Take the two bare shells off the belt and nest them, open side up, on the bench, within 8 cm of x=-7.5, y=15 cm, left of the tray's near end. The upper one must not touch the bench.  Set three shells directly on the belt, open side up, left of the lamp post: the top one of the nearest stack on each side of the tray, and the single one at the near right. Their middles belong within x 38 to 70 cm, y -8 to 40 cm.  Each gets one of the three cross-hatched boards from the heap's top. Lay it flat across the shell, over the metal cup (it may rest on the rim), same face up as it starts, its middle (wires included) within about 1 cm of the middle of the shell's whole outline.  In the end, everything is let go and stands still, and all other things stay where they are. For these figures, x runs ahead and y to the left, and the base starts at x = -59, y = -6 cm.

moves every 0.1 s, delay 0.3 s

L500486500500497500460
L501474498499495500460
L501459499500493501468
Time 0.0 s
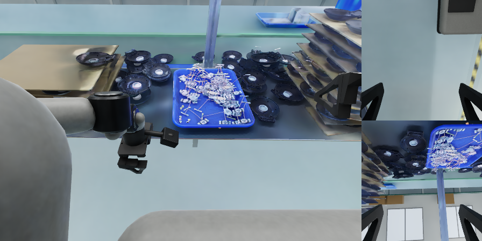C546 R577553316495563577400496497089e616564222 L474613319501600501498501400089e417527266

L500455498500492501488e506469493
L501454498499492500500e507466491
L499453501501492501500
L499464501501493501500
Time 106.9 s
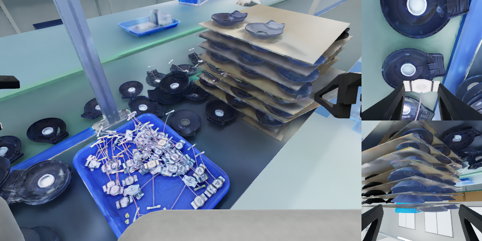C545 R574552317496563577400496498089e612564222 L371591334500600501577501437038e416510261

L499502499
L499502499
hold
hold
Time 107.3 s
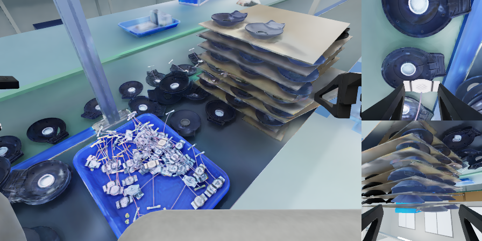C545 R574552317496563577400496498089e612564222 L371592333500600500578500438038e416510262

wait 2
L500514504
L499527507
L501523505
L502520504
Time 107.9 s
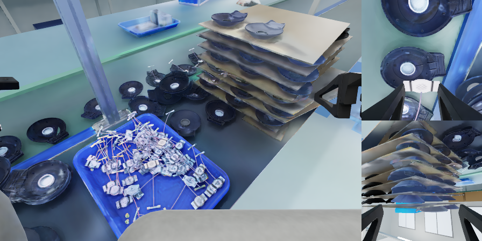C545 R574552317496563577400496498089e612564222 L371593333500600500579500439038e416511263

L500518507
L499520507
L502515503
L501510504
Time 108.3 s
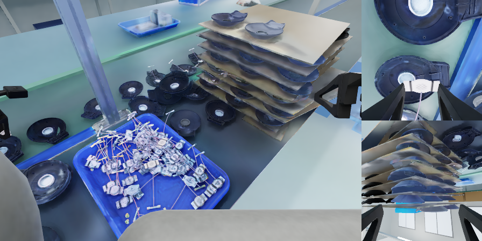C545 R574552317496563577400496498089e612564222 L370601335500600499580499440038e416514267

L500509504
L500509504
L501510502
L500507502
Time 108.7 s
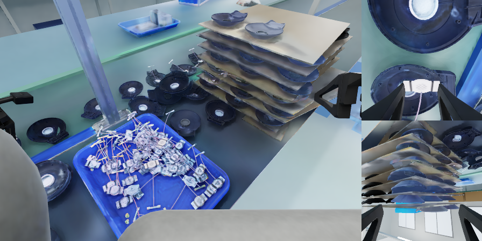C545 R574552317496563577400496498089e612564222 L370607336500600499580499440038e416518270

L500505502
L500505503
L500505503
L501504502
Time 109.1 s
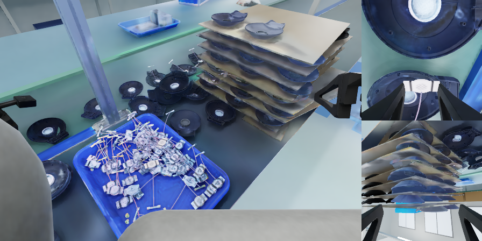C545 R574552317496563577400496498089e612564222 L370610336500600498580499439038e416519271

L501503502
L500503503
L500502503501501501515
L501501502501501501515
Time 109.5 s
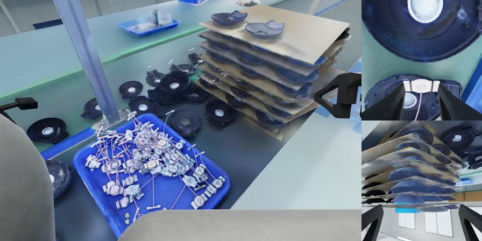C545 R574552317496563577400496498089e612564222 L370612336500600499580499439038e416520271

L501500501501501500510
L501499502
hold
hold
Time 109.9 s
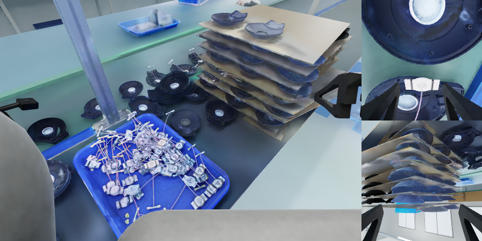C545 R574552317496563577400496498089e612564222 L370613336500600499579500439052e416521272

hold
hold
hold
hold
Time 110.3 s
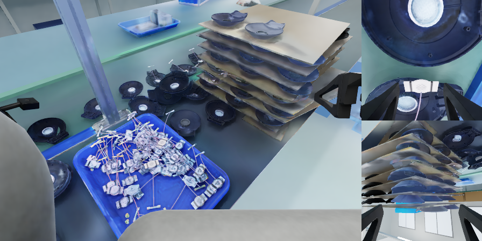C545 R574552317496563577400496498089e612564222 L371613337500600499579500439052e416520271

L501482499
L503465499
L512459497500506501500
L519467492500512501500
L528481488499516499500
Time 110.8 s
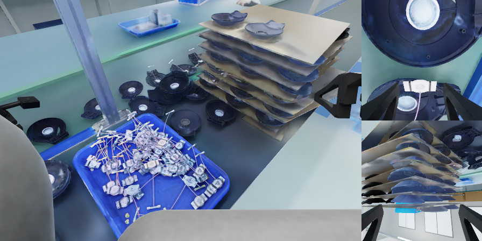C545 R574552317496563577400496498089e612564222 L372610337500600500578500438052e416519270

L531488487499518499500
L520493491499511500500
L520493493500511500500
L526495489500515500500
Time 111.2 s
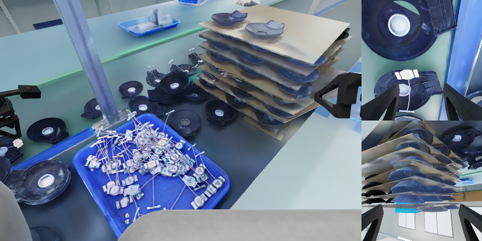C545 R574552317496563577400496498089e612564222 L381599335499600501566501425052e416511261

L522496491500512500500
L521494493500512500500
L526494490499515501500
L523496492499512500500
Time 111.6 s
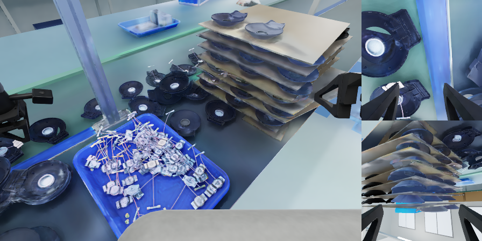C545 R574552317496563577400496498089e612564222 L393597331500600500548500412052e416507253

L522495493500512500500
L526495489500515500500
L523497491499511500500
L521496493499511500500
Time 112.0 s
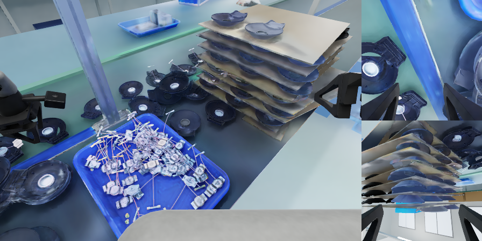C545 R574552317496563577400496498089e612564222 L401595329499600501532502405052e416505249

L526497491499515501500
L524499491499513500500
L523497493499513500500
L526497491499515501500
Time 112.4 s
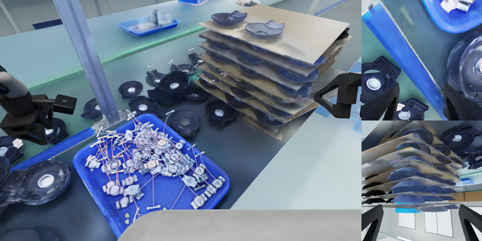C545 R580553320493563577400496494089e621564227 L417595325499600501519502402052e426504243

L522499492498511500500
L521498494499512500500
L525498494499516501500
L535499492499520500500
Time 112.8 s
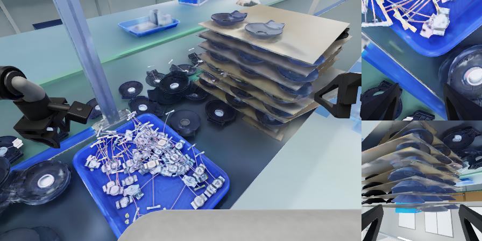C545 R580553320493563577400496494089e621564227 L428594323500600501499501400052e426503240

L533499492499520500500
L533500493499520501500
L534500494499520501500
L535501494499521501500
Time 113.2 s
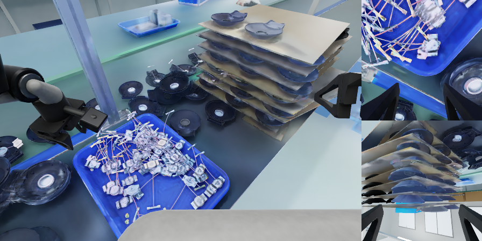C545 R580553320493563577400496494089e621564227 L439593321500600502476502403052e427503240

L534501494499521501500
L535501495499520501500
L535501496499520501500e499503515
L535501496500520500500e499504516
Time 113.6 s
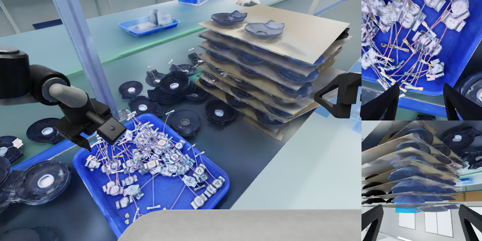C545 R580553320493563577400496494089e621564227 L453593319500600501449501414052e427503242

L534503494499520500500
L533504493499520501500
L534502495499520501500
L521501497499512501500
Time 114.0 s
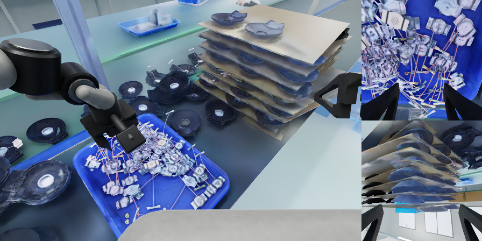C545 R580553320493563577400496494089e621564227 L467593319500600502427501432052e427503248

L517504499500511501500
L516507498500512500500
L518507498500513500500
L511509500500507500500
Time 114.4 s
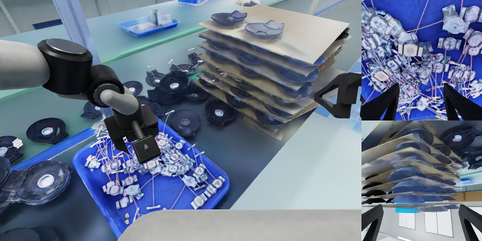C545 R580553320493563577400496494089e621564227 L478594317499600500414499449052e428503255

L505510500
L502510500
L501508501
L500508501
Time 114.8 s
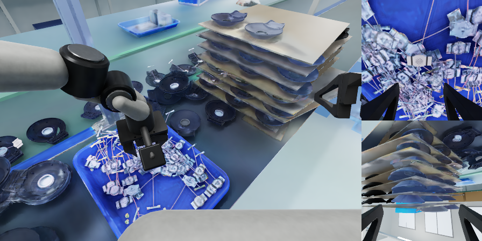C545 R580553320493563577400496494089e621564227 L484598316499600500408499462052e429504260

L499508501
L499507501
L500507501
L500507501
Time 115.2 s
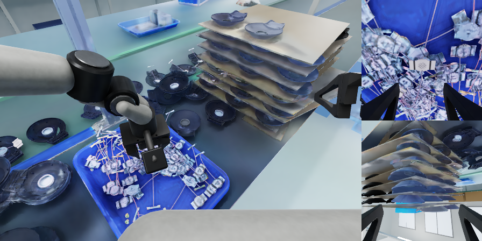C545 R580553320493563577400496494089e621564227 L485600316500600500407500462052e429505262

L500505501
L499503500
L499502501
L499502501
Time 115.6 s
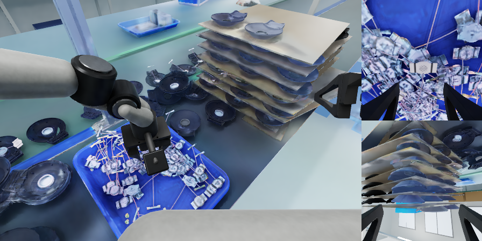C545 R580553320493563577400496494089e621564227 L485602317500600500407500462052e429506263

L499502501
L499502501
hold
hold
hold
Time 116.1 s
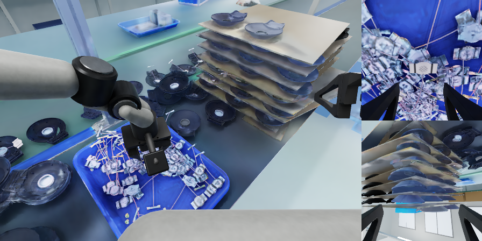C545 R580553320493563577400496494089e621564227 L485602317499600500408499462052e429506263

L498507499
L497513498500501500500
L498514497500502500500
L500508499
L501506500
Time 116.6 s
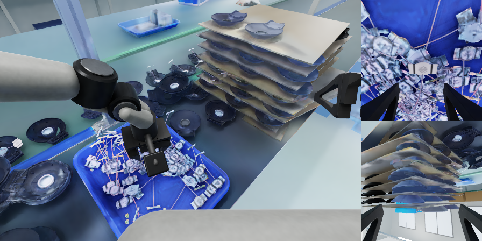C545 R580553320493563577400496494089e621564227 L484604317499600501407499462052e429507264

L500507500
L500507499
L500506500
L500505500
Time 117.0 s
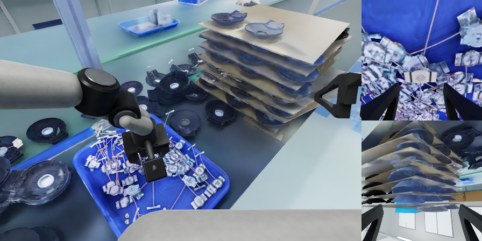C545 R580553320493563577400496494089e621564227 L484608316499600501407499463052e429508265

L500505500
L500503500
L500503500
L500503500
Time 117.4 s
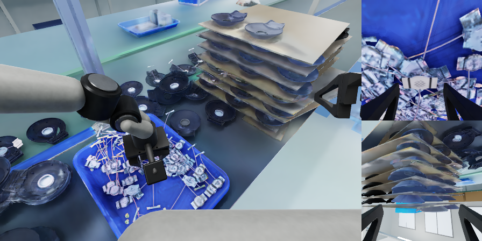C545 R580553320493563577400496494089e621564227 L484610316499600501407499463052e429509266

L500502500500500500495
L500502499500500500495
L500501499499500500490
L499502499499500500490
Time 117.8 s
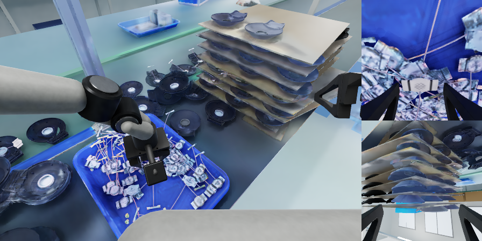C545 R580553320493563577400496494089e621564227 L484611316499600501407500463051e429510267

L499502498499500501490
L499502498499500501490
L499501498499500500490
L500501498499500500495
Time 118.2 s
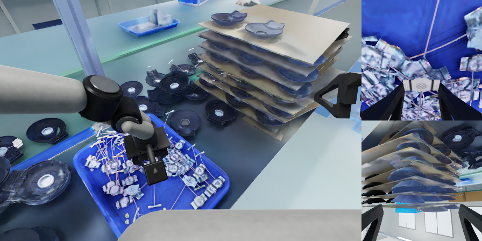C545 R580553320493563577400496494089e621564227 L484611317499600501407500464039e429510267

L499501498499500500495
L499501498499500500495
L499501499499500500505
hold
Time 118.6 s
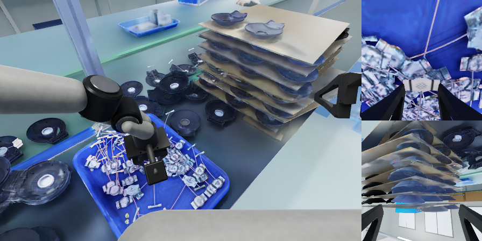C545 R580553320493563577400496494089e621564227 L484611317499600501407500464038e429510267

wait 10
L499492500
L499482500
L500468501
L500459504
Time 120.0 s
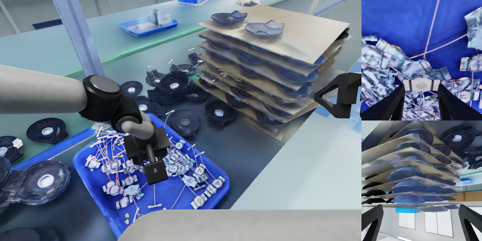C545 R580553320493563577400496494089e621564227 L484611317500600501407500463038e429509266

L501461505
L500469502
L501481501
L501490502
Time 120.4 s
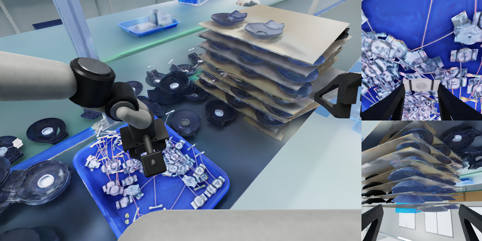C545 R580553320493563577400496494089e621564227 L484600316500600499407499463038e429506262

L501495501
L501495501
L501495500
L501495500
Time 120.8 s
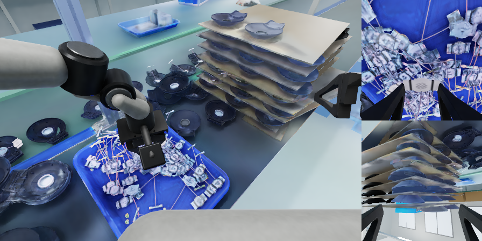C545 R580553320493563577400496494089e621564227 L484596316500600499407499463038e429504259

L501496501
L500498501
hold
hold
L493492501501496500500
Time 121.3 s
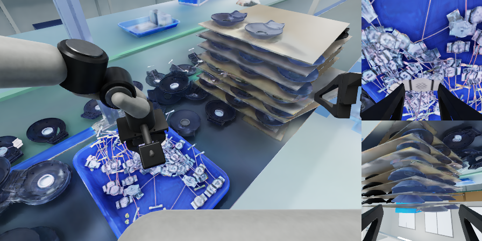C545 R580553320493563577400496494089e621564227 L484595316500600500407500463038e429503259

L486485502500493500500
L473488505501486500500
L466496506501482500500
L474500504500487501500
L473502503500487501500
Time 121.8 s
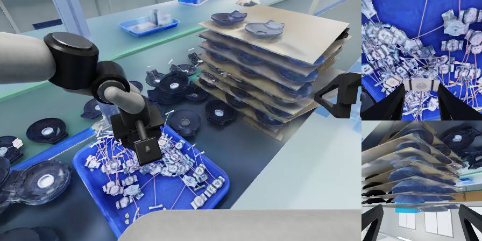C545 R580553320493563577400496494089e621564227 L481591316500600500409500458038e429503255

L469501504500483500500
L474501503500486500500
L473501503500487500500
L469502503500484500500
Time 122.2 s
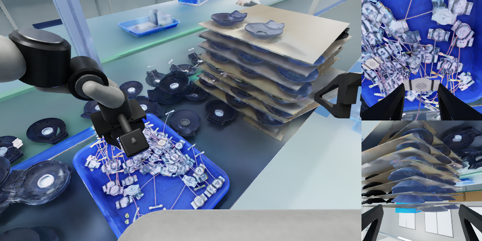C545 R580553320493563577400496494089e621564227 L469590318500600501421500439038e427502248

L472502503500486501500
L473502502499486501500
L470502502499483500500
L473502502500487500500
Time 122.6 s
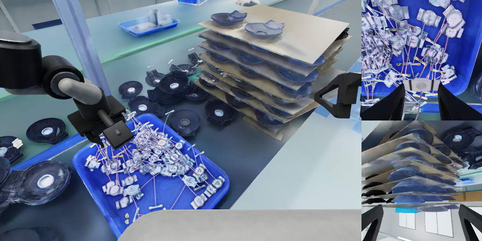C545 R580553320493563577400496494089e621564227 L457590319499600501434501425038e427502242

L473502501500487500500
L469503502499483500500
L474503502499487501500
L473503501500487501500
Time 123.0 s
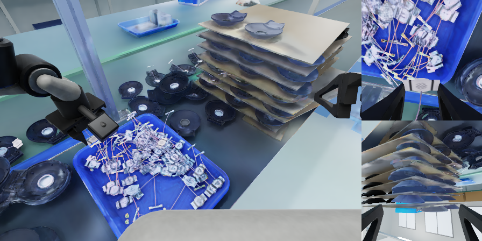C545 R580553320493563577400496494089e621564227 L449589320500600501447501415038e427503239

L470503502500484500500
L474503502500486500500
L473502503500486500500
L470501504500484500500
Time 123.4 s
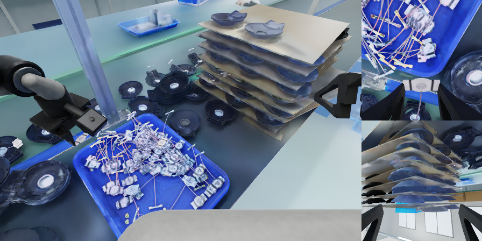C545 R580553320493563577400496494089e621564227 L439590320499600501462500407038e426503238

L473501503500487501500
L475502501500489500500
L469503502499486500500
L465502503500486501500
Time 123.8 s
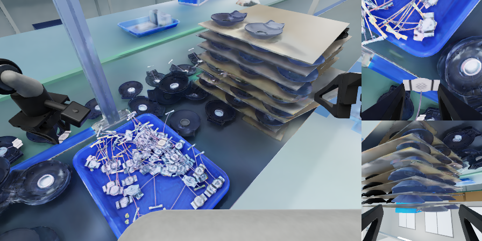C545 R580553320493563577400496494089e621564227 L428590321499600501482501402038e426503237

L468503501499487500500
L467503502500485500500
L466503502500486501500
L468503501499487500500
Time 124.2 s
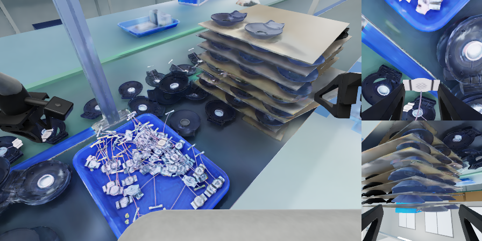C545 R580553320493563577400496494089e621564227 L416590322500600501499501400038e426504238

L465503500500485500500
L468503499499486500500
L470505496499488500500
L467504496500488500500
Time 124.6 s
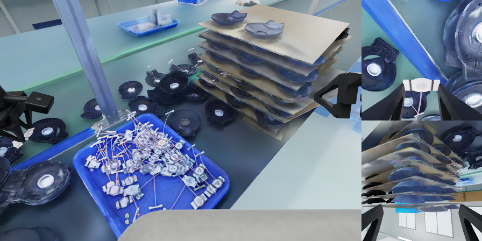C545 R580553320493563577400496494089e621564227 L401589322500600501520501402038e425505240

L467504494500488501500
L467504491499490501500
L467504490499492500500
L463504488500492500500
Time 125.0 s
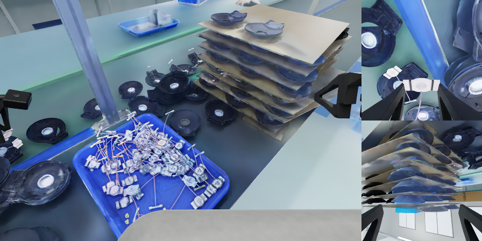C545 R580553320493563577400496494089e621564227 L390590320500600501534501406038e424505242

L477505491499495500500
L478505489499495500500
L474504488500495500500
L465504483499493500500
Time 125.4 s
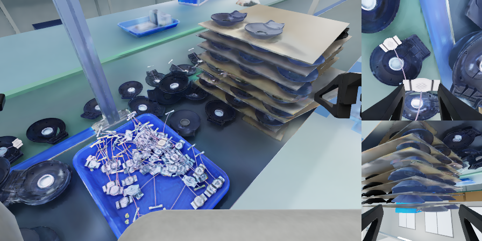C545 R580553320493563577400496494089e621564227 L377590316499600501545501411038e424507245

L477504487499495500500
L479505488499495500500
L479505490500495500500
L475505487499494500500
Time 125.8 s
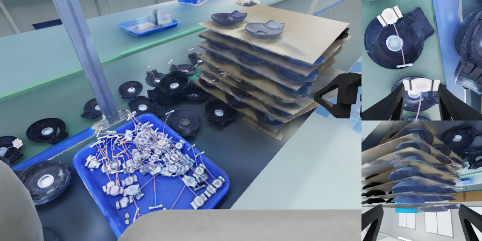C545 R580553320493563577400496494089e621564227 L365591310499600501552501415038e423508247

L481505489499496500500
L487504493
L491504495499498500500
L491503496
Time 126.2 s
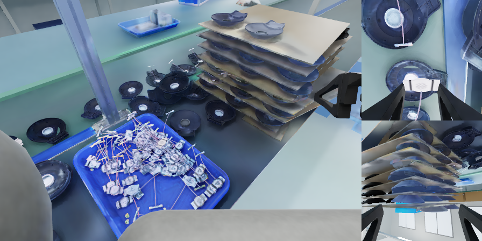C545 R574552317496563577400496498089e612564222 L350591310499600501555501417038e413510251

L491503495500498500500
L493504496
L495504497499499499500
L495503498499499500500
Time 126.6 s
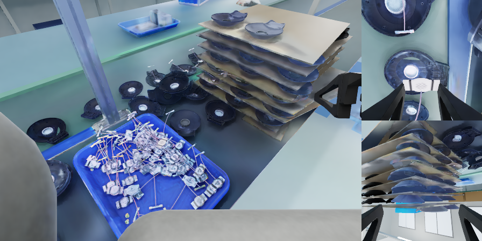C545 R574552317496563577400496498089e612564222 L347591308499600501557501418038e413511253

L496503498
L496503498500499500500
L495502498
L497503498
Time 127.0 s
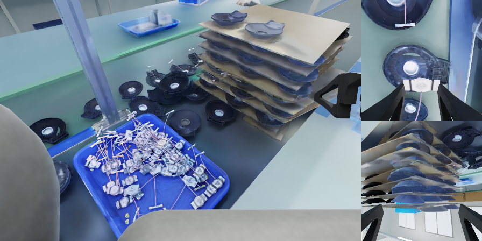C545 R574552317496563577400496498089e612564222 L344591307499600500558501418038e412512254

L499503500
L500503500
L500502500
L500502499
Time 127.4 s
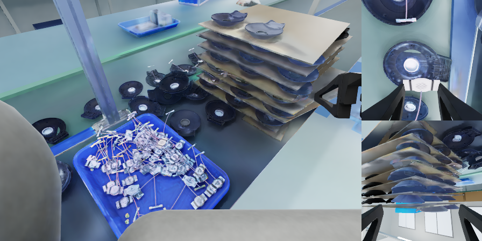C545 R574552317496563577400496498089e612564222 L343591306499600501559501419038e412513255

L500502499
L500502500
hold
hold
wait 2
